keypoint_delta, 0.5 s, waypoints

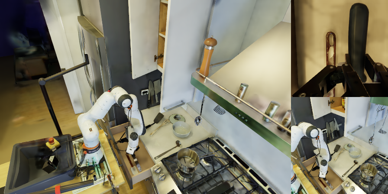R -129 1426 1023, -10 97 23, 90 -1 43, 28. Camera 1290, 0 59 81, 100 0 0

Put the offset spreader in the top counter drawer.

R501523499527502502477502478
